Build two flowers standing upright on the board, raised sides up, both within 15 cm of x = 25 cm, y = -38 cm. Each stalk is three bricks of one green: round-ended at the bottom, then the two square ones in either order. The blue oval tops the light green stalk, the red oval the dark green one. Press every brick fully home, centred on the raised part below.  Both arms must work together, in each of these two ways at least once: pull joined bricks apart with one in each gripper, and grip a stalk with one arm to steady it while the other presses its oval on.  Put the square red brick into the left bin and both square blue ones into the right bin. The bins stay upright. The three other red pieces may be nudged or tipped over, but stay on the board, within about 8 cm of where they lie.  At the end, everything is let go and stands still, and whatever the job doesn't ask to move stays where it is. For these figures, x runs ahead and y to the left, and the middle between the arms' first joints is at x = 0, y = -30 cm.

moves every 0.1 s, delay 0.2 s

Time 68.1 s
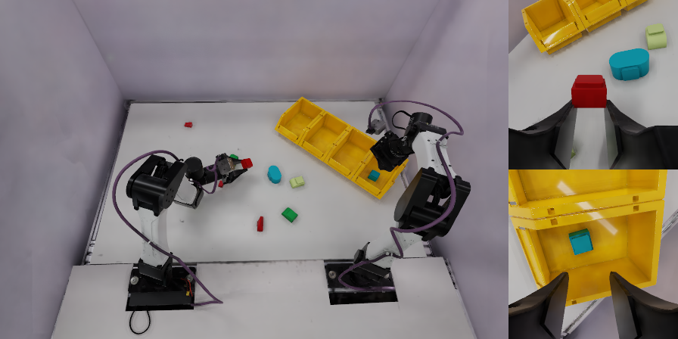C560 R614709376483590539572484568043 L496717378591503541539528412031

R452481497495503506500
R452482498495503506512
R453482499495504507512
R453483500495504507509
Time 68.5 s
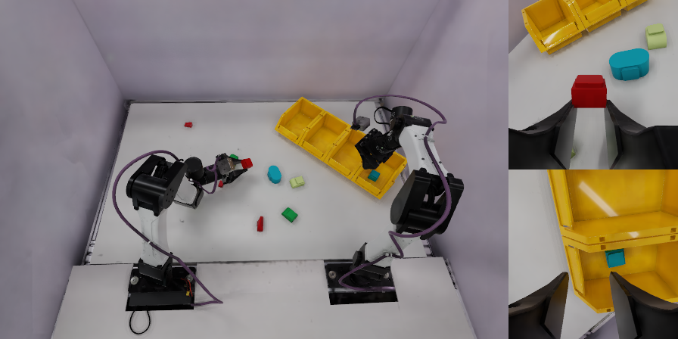C560 R599706375476592531572495569044 L496717378591503541539528412031

R452486500494504508500
R450490500493504509500
R450494500492504509500
R449496500491504510500
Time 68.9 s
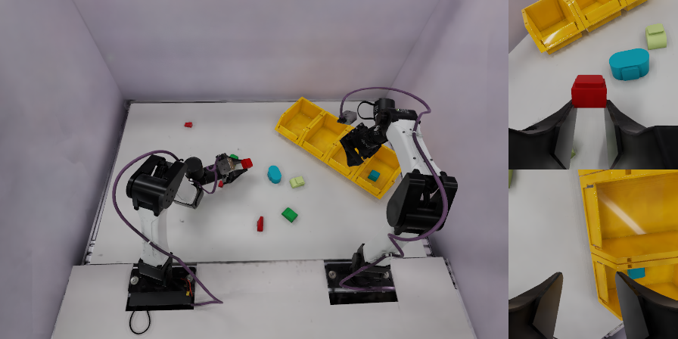C560 R585701375472592528574502567055 L496717378591503541539528412031

R449495500491504510500
R449494501492503510500
R448494501492503510500
R448494500492503510500
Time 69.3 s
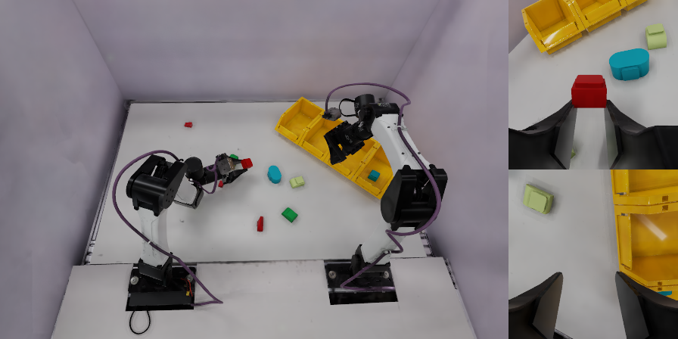C560 R571700376465591522575513565055 L496717378591503541539528412031

R448494501491503510500
R448495500491503510500
R447495501491503510500
R448495499492503510500
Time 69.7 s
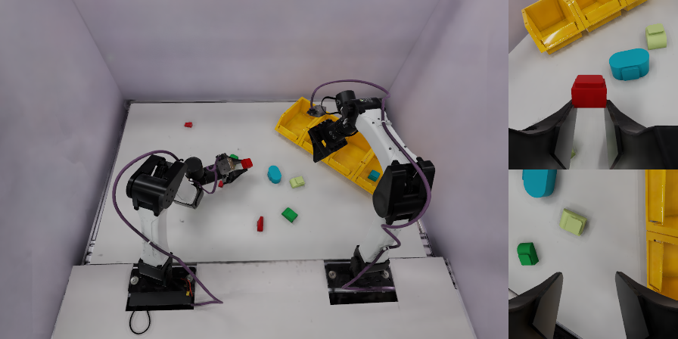C560 R556699377459589516575523562055 L496717378591503541539528412031

R447495500492503510500
R447495500492503510500
R447495502493503510500
R447497502493502509500
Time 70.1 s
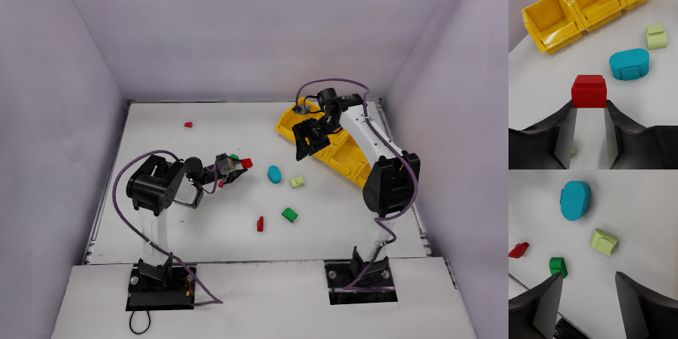C560 R542699377452587510574534558055 L496717378591503541539528412031

R446497503494502509500
R446497504495502509500
R446500504495502509500
R449501504496502509500
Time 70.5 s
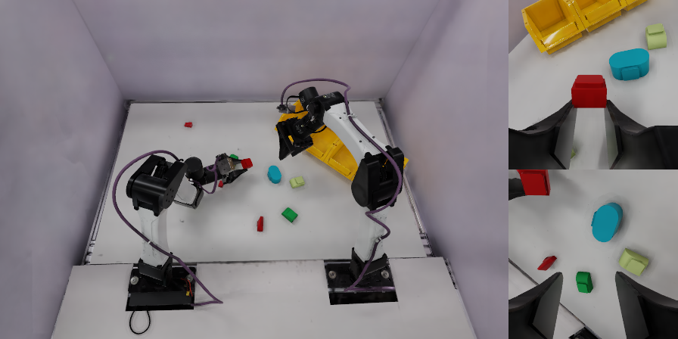C560 R527700377447584505573543553055 L496717378591503541539528412031

R454501504497502508500
R461500504498501507500
R468501504500501506500
R474502505501500505500
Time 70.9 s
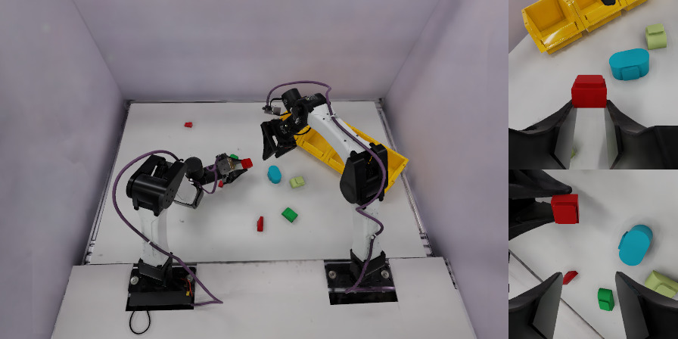C560 R514702377442582501572550549055 L496717378591503541539528412031

R478504503501500504500
R480505503501499504500
R482505502501499504500
R483505502501498503500
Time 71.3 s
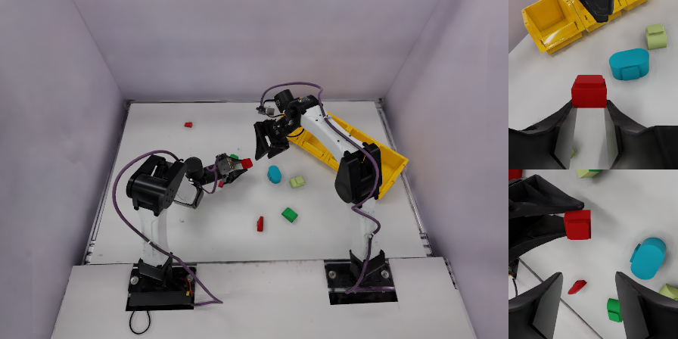C560 R509703378441580501571552547055 L496717378591503541539528412031

R483505501501498503500
R484506500501498503500
R485504501501498503500
R487501501502498503500
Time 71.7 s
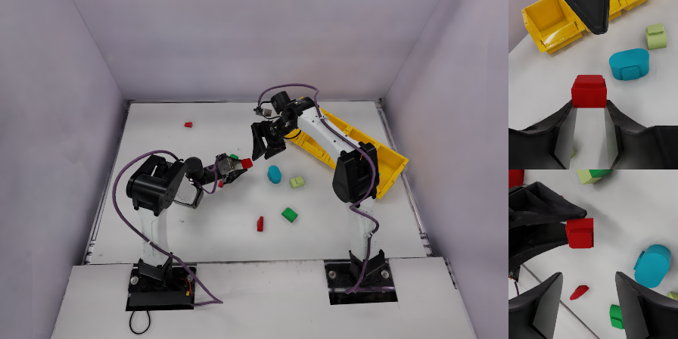C560 R506705378440580501571553546055 L496717378591503541539528412031

R490501500501498502500
R491501500501498502500
R491500499501498502500
R491500499501498502500
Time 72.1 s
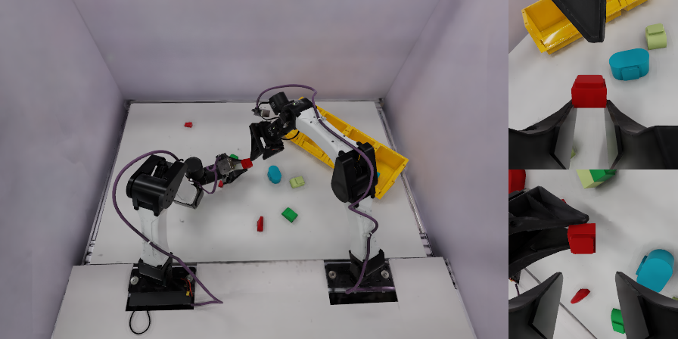C560 R505706379439579501571553546055 L496717378591503541539528412031

R492499500502498502500
R495499500
R498499501
hold
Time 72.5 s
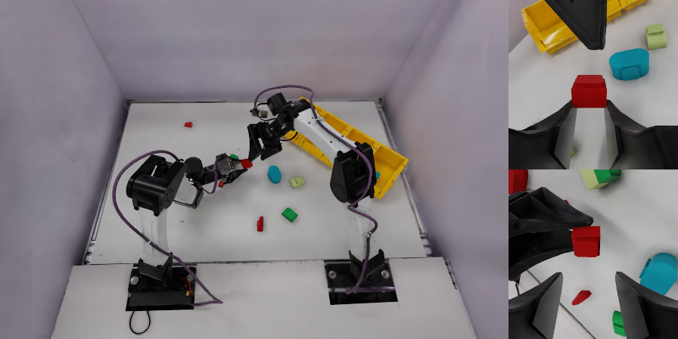C560 R503706378439579501570554547055 L496717378591503541539528412031

hold
hold
hold
hold
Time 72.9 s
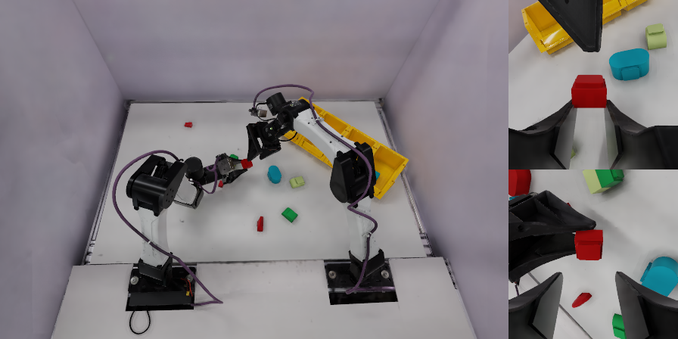C560 R502706379438578501569554548055 L496717378591503541539528412031

hold
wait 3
R501498500
R501498501
R494505500501501498500
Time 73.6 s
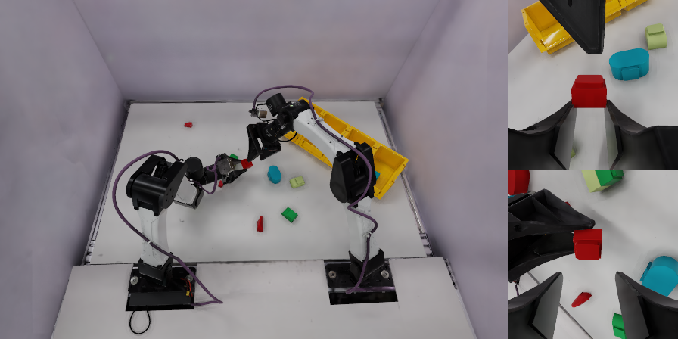C560 R503706378438578501569554548055 L496717378591503541539528412031

R489511500502502497500
R488513500502502497500
R487517500502502496500
R489517502502502497500
R491517505501503497500
R493519505500503497500
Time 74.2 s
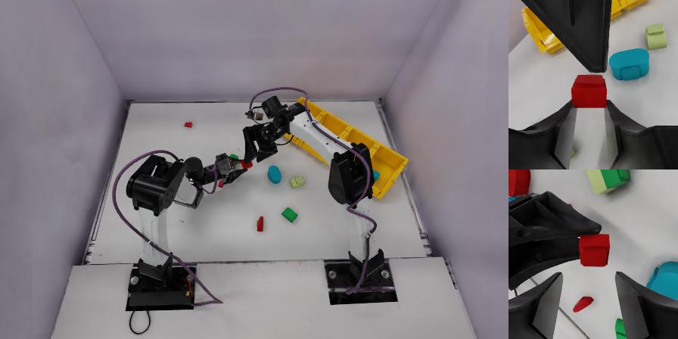C560 R499708377438579502569553549055 L496717378591503541539528412031

R494518505500503497500
R494518504500502497500
R493518503500502497500
R493519503500502497500
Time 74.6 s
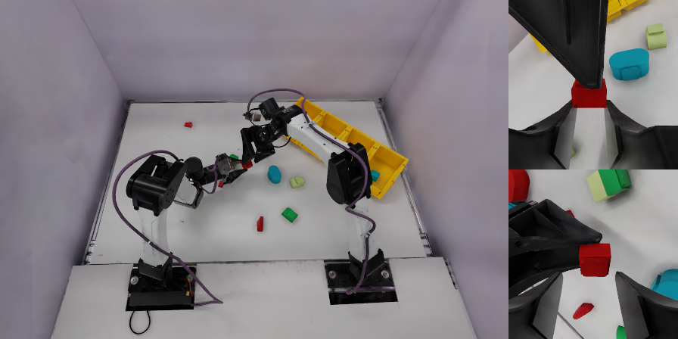C560 R497710378438579503570553549055 L496717378591503541539528412031

R494518502500502497500
R496515502500502497500
R498513503500502497500
R499511503500502497500
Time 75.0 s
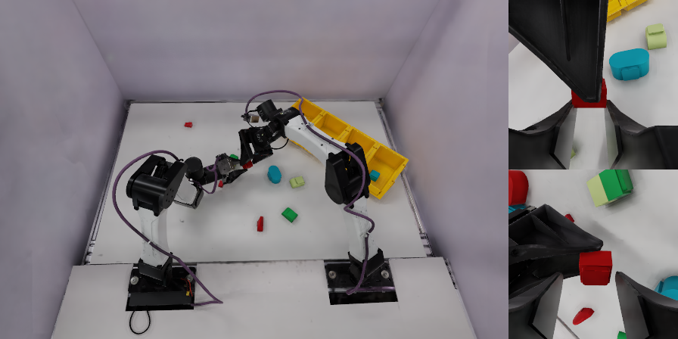C560 R496712378438578503570553549055 L496717378591503541539528412031

R499512502500501496500
R499512502500501496500
R499510502500501497500
R499505502
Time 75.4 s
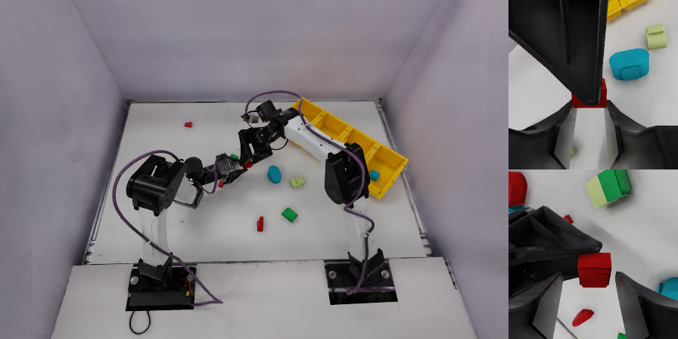C560 R496713378439579503570552548055 L496717378591503541539528412031

R499498502
R499495503
R499495502
R499495501
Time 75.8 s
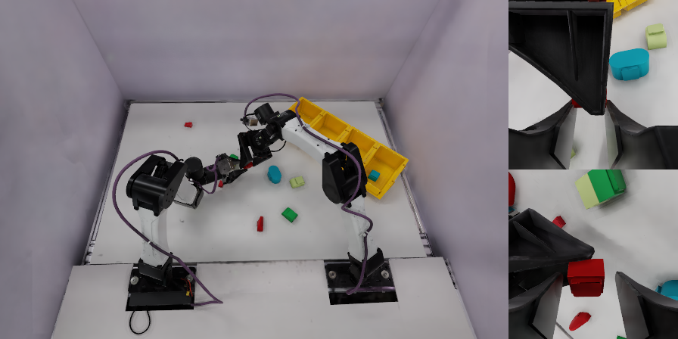C560 R496716378441581503572551547055 L496717378591503541539528412031

R499495501
R499495501
R499496501
R499496501
R500497500
R500497500
R500498500
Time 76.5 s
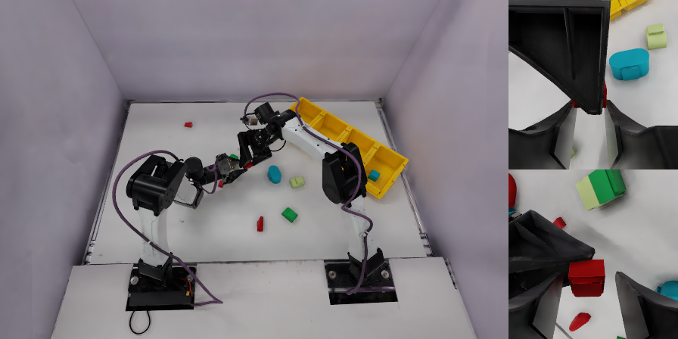C560 R496716378441581504572551548055 L496717378591503541539528412031

R500498500
R500498500500500500460
R500498500500500500460
R500498500500500500460
R501499500500500500470
R501499500500500500470
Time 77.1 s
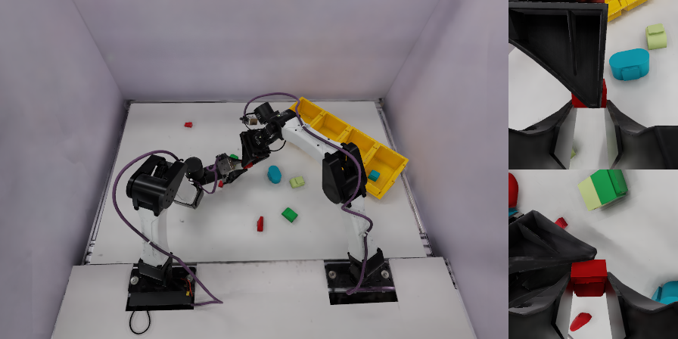C560 R495716378441580504572551548031 L496717378591503541539528412031

R501499500500500500471
L500500500500500500520
L500500500500500500520
L500500500500500500519
hold
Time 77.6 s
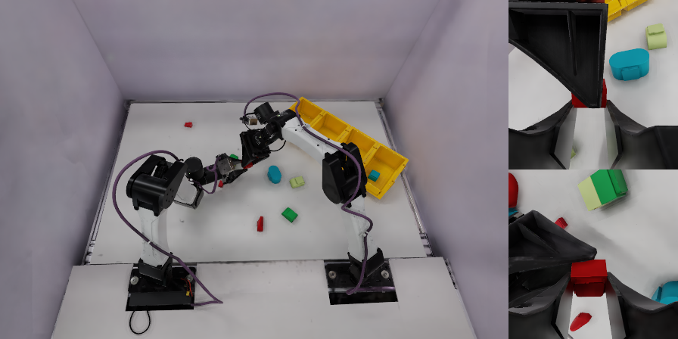C560 R495715378441580504572551548031 L496717378591503541539528412039

hold
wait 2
R509489499 L486499495
R517478499 L472499489
R516477498 L473499489
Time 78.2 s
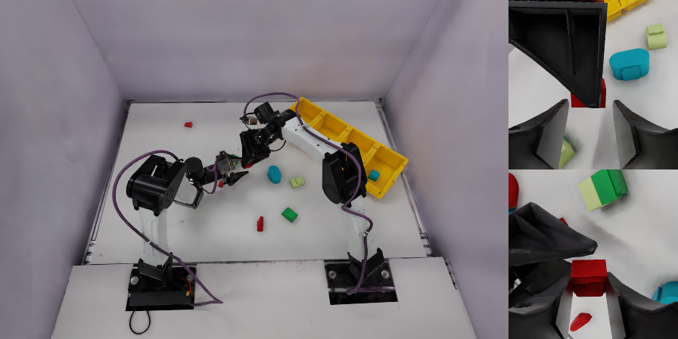C560 R495715378441580504572551548031 L496717378591503541539528412049

R523469504504499499490 L474492487500496500500
R528466510507499497490 L480483485501494499500
R532468512508498495490 L479482483500492499500
R536475519510498492490 L480482487498488499500
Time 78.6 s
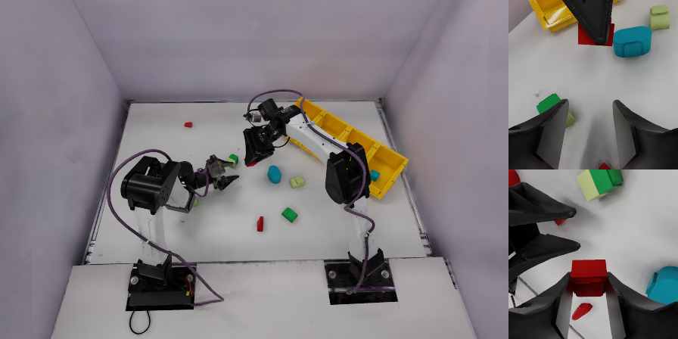C560 R499710379441581504573550547031 L487721375589506545543523413049

R539483523511498489490 L479486490496484499500
R539489526512498488490 L481490490494483499500
R540496529513498486490 L482493489492482499500
R540503532513498484490 L483495489490481499500
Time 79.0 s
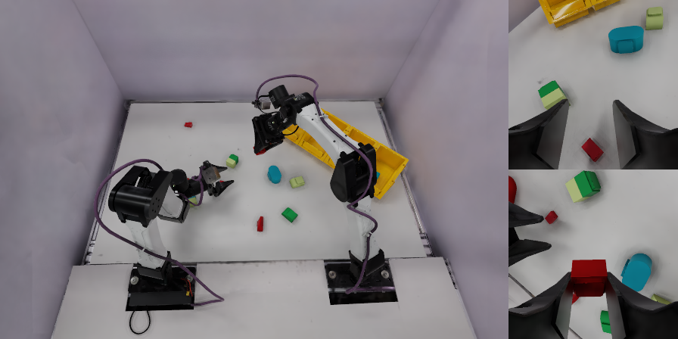C560 R508701385445582513575542551031 L482717368584508553550522417049

R535508529511498484490 L486497490490482499500
R535512532511498484490 L488498488489482498500
R536518534511499482490 L487501487488480498500
R532521530509499484490 L488504488488482499500
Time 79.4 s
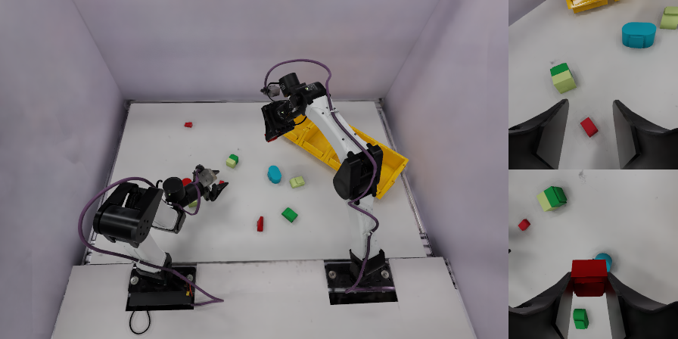C560 R517695395453584526578526557031 L477715365574511566564517425049

R533520534510499483490 L487503488488481499500
R533517537512499483490 L486503488487479499500
R529515536512499485490 L486507488487481499500
R531516538512499485490 L485508486487481499500
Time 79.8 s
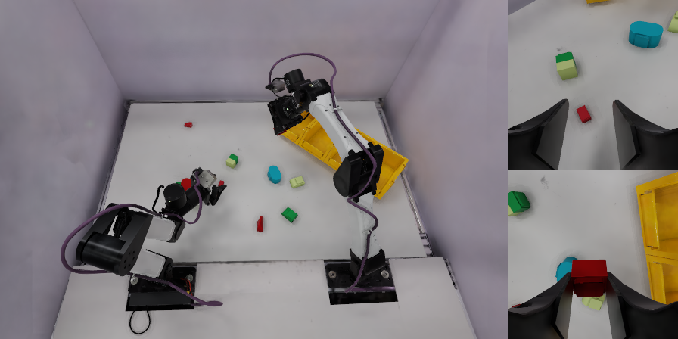C560 R525696403463586535580510559031 L475713360563515576575511435049

R532516543514499485490 L483512486485479500500
R529517542513499486490 L485514485485481500500
R531518545514500485490 L485511485486481500500
R531520546514500485490 L483512486486480500500
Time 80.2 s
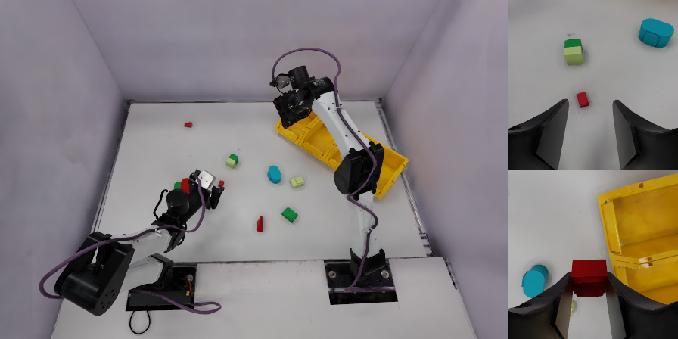C560 R533696411472585545580494560031 L473712356551521583584505447049

R531521546514499485490 L483512486486480501500
R530530546512500486490 L484507486487479500500
R529540545511500486490 L483503487488478500500
R526545541510500487490 L484499489489478499500
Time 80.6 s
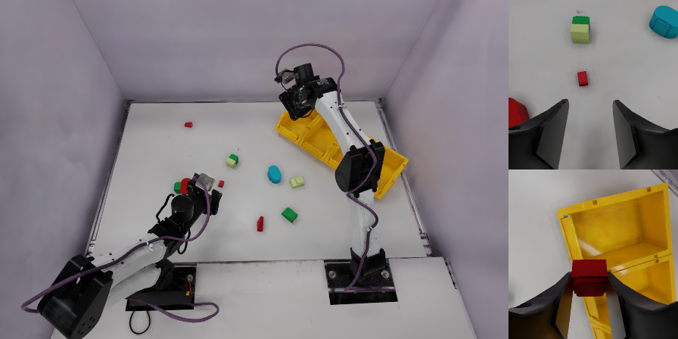C560 R541696422480580557578478558031 L470714351539530587591501459049

R518554533507500490490 L483498488490478499500
R510557527505500493490 L482499488490478500500
R505556524504500495490 L483499487490478500500
R503559522503500496490 L481498484490476500500
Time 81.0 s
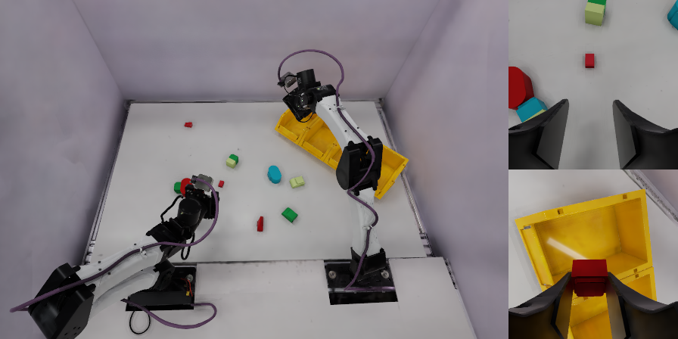C560 R547706430487577563576467556031 L468715346524539589597497475049

R503562519502500497490 L479498481489474499500
R504550515502501497490 L481498485492478500500
R505536511501501497490 L477500482491477501500
R506523509502501497490 L474503479490475502500
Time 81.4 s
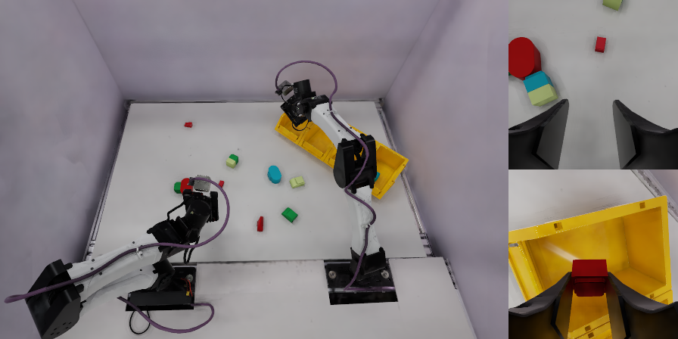C560 R546719435487576564575465556031 L466714341509548587600495492049

R506515508502501497490 L471504476489473501500
R507516506501501497490 L469506478489473501500
R507517504500501497490 L469506482492477502500
R507518504500501497490 L474507492495482503500
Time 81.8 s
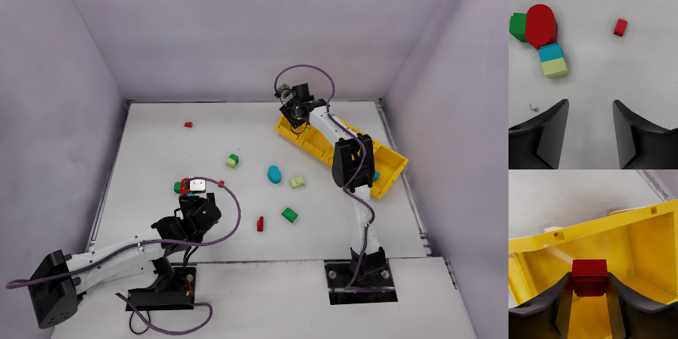C560 R546722436487575565575465556031 L462716336494558581599495511049

R506518503 L480505500498487502500
R506516500 L485503506500490502500
R503511499 L488502509500492501500
R501502499 L491503509500494501500
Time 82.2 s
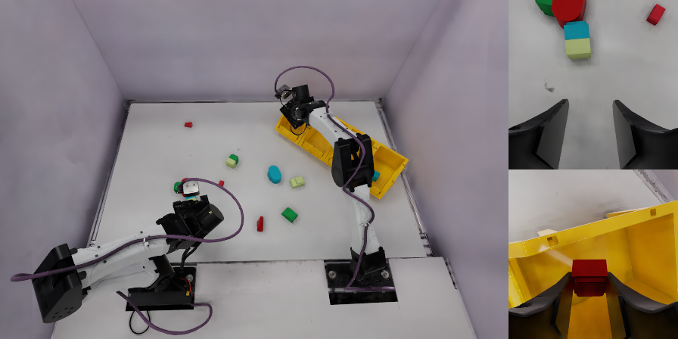C560 R547725437489575566575463555031 L456719332481564575597498526049

R499497501 L493504508500496501500
R498496501 L495505507500497501500
R499496500 L495507506
R499497500 L494506503
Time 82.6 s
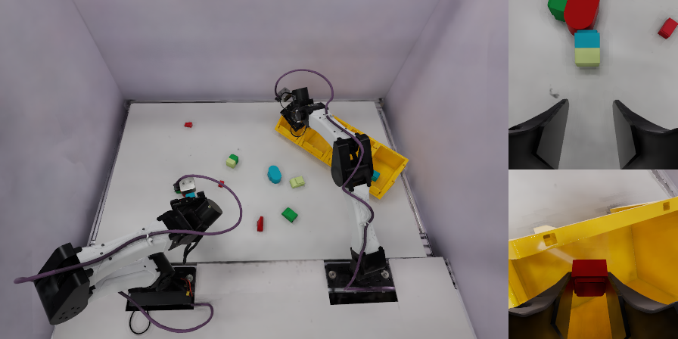C560 R548727437490575565574462555031 L454720335477563574594497533049

R499497500 L495505501
R499497500 L496502499
R499497500 L497502499
R499497500 L496503498498500502500
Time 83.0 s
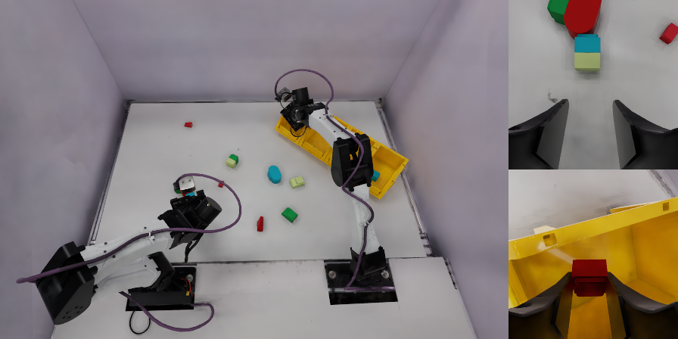C560 R548727437490575565574462555031 L454721336476563574594496534049

R499497500 L496503498498500502500
R499497500 L496502498498500502500
R499497500 L496502498
R499497500 L497502498
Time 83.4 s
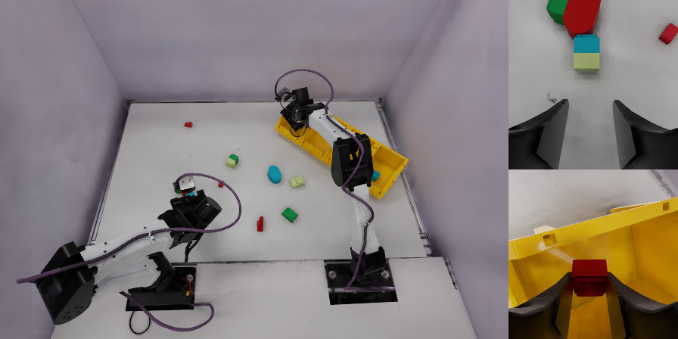C560 R548727437490575565574462555031 L454721337476563574594496534049

R499497500 L497502498
R499497500 L498502498
R500497500 L498501499
R500497500
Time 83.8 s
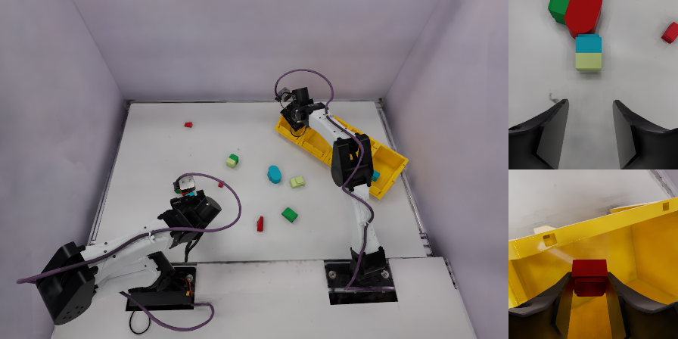C560 R548727437490575565574462555031 L453721336475564573594498534049

R500497500
R499497500
R499497500
R499497500
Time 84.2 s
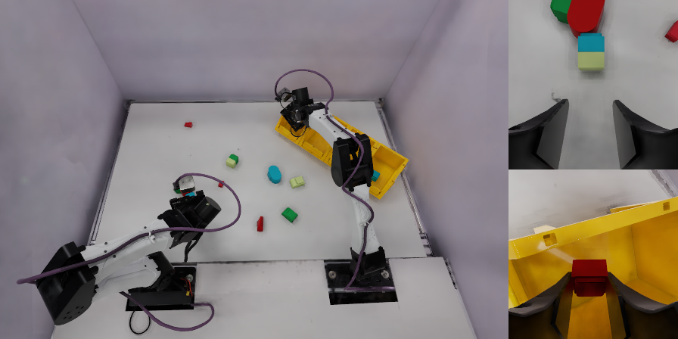C560 R548727437490576565574462555031 L453722336475564572594499534049

R500497501
R500497501 L497507509501500501500
R500498500 L495513516
R499498500 L495514518502501501500
L501511520503502499500
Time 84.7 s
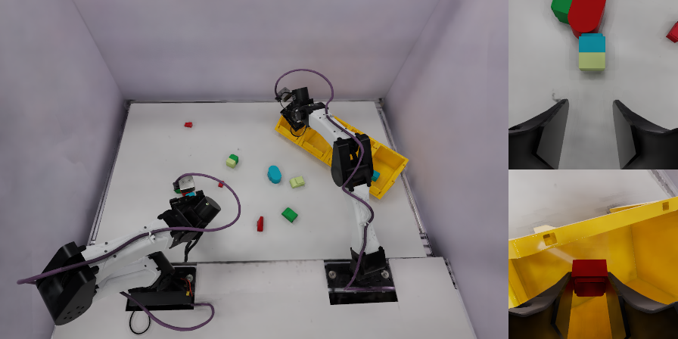C560 R548727437490576565574462555031 L451723337473564572594500535049

L506506522505503497500
L507504522505503496500
L506503520505502496500
L507501517505502496500
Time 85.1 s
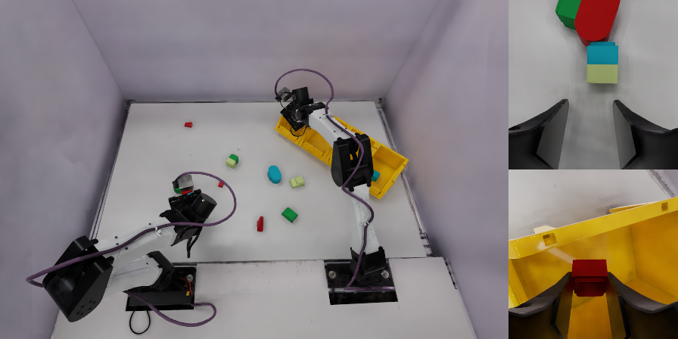C560 R548727437490575565574462555031 L448728340471565571593503535049

L507500516504502497500
L506501514504502497500
L504501514503502497500
L504501514504501497500
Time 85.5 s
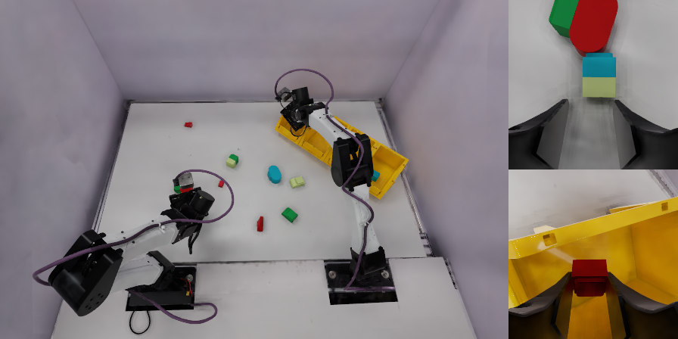C560 R548727437490575565574462555031 L448730343472564571594502535049

L505499512503501497500
L506498509504501497500
L506496507504501497500
L505496506504501498500
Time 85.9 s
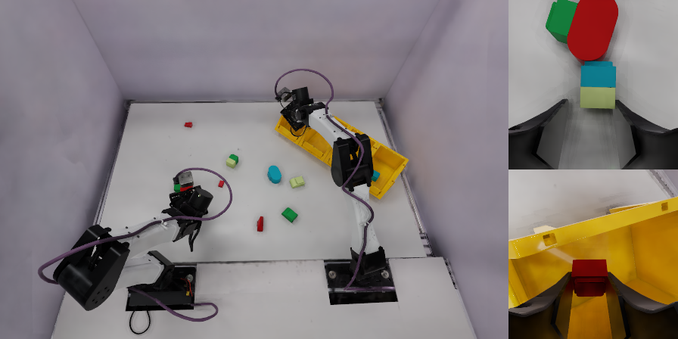C560 R548727437490575565574462555031 L447732345472564571594502534049

L505496506503501498500
L505496506503501498500
L505496505502500498500
L503497504
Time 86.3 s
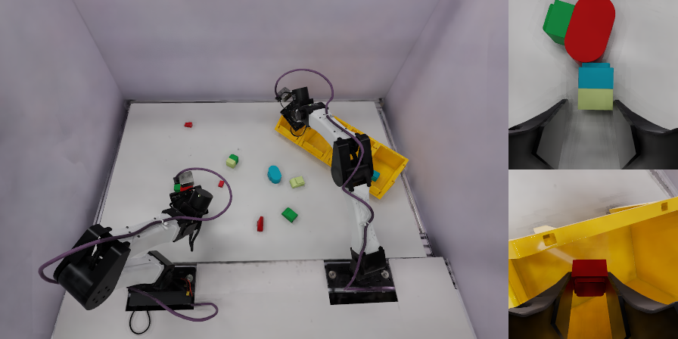C560 R548727437490575565574462555031 L448732346473564572594501534049

L502498502
L502498502
L502498502
L502498502
L502498502
L502497502
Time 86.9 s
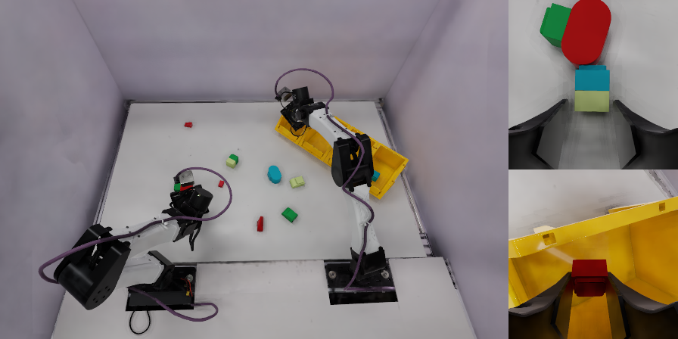C560 R548726437490575565574462555031 L448732347474563573594500533049

L502497502
L501498501
hold
hold
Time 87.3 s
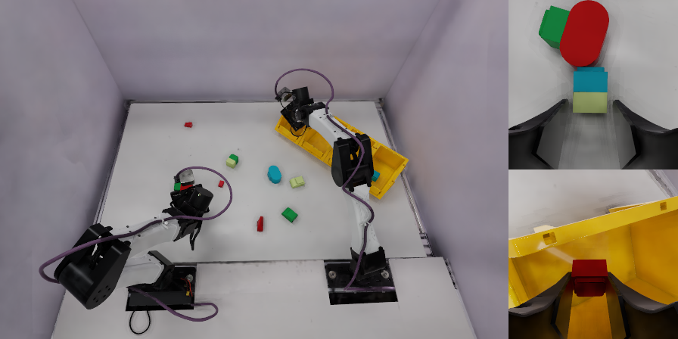C560 R548726437490575565574462555031 L449731347474563573594500533049

hold
R500501500500500500514 L500501499500500500460
R500501500500500500512 L500501499500500500460
R500500500500500500512 L499501499500500500462
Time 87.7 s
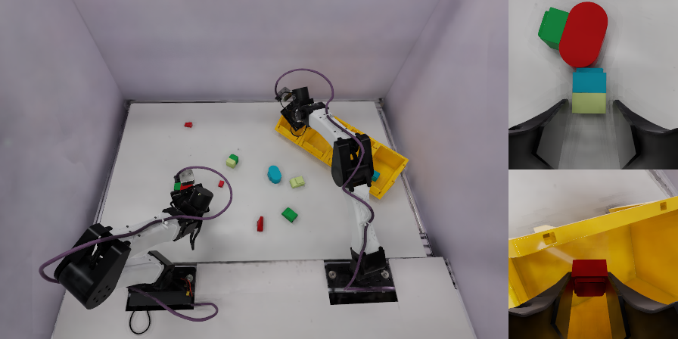C560 R548726437490575565574462555031 L449731347474563573594500533044

L499501499500500500470
L499501499500500500470
L500501499500500500470
R500485497 L499486499
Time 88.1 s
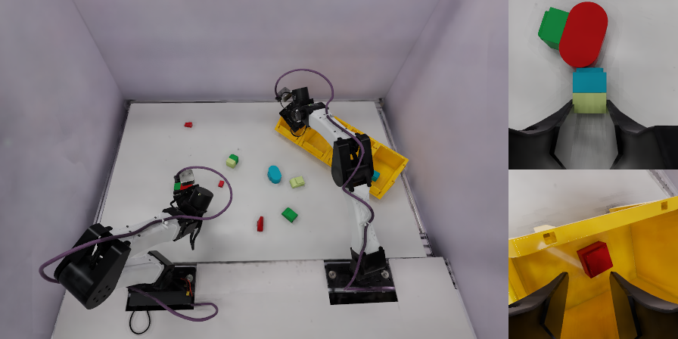C560 R548727437490575565574462555043 L449731347474563573594500534031

R501470495 L499471499
R501450489498500502500 L503456501503505499490
R501433485497500503500 L508448504505511499490
R494436476492500508500 L513463505506516500490
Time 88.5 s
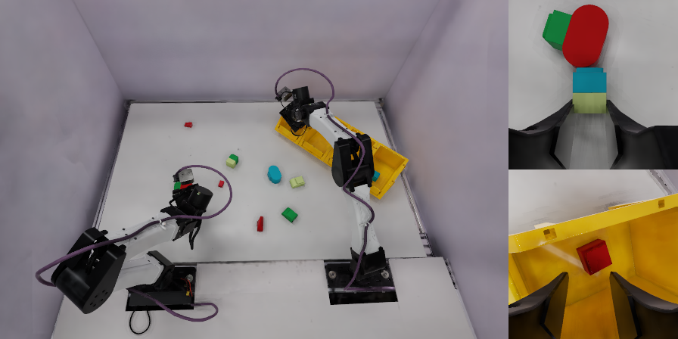C560 R548724436490576564574463555043 L449727347475562574594499533031

R489451464486500511500 L518479506505520503490
R490478462483500511500 L516492506503518504490
R487499454478500512500 L521494511506520503490
R485508451475500514500 L525494514509523501490
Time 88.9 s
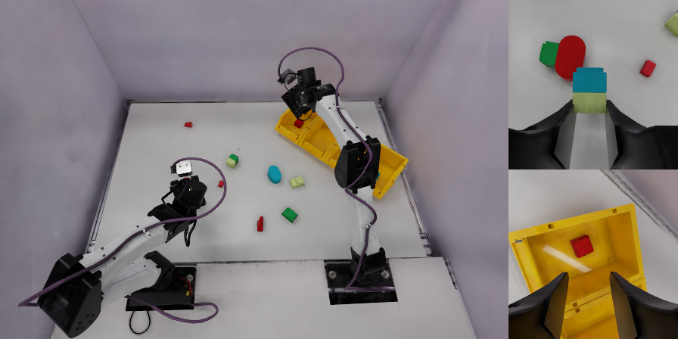C560 R546702433484575565576467556043 L453715350486557581597493522031

R481505449474500517512 L529496515511526500490
R479497451475500519512 L530495517513527499490
R478496453475500520508 L530493519515528499490
R478498452474500520500 L531493519516528498490
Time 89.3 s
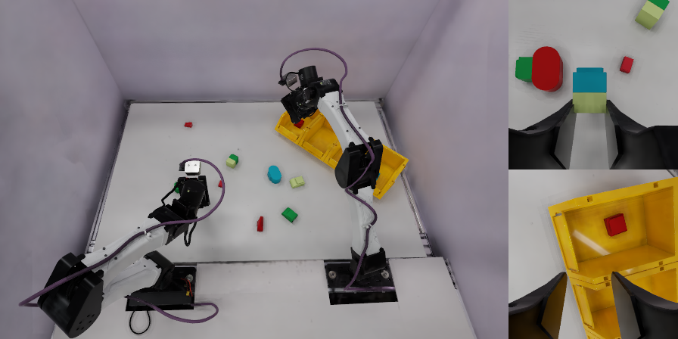C560 R542703422475583549578488561050 L459715352502553585600493503031

R479502453473500520500 L532492519516529498490
R479506452472500520500 L533490518517529497490
R477505453472500520500 L534488517518530497490
R477505454473500520500 L534487516519530497490
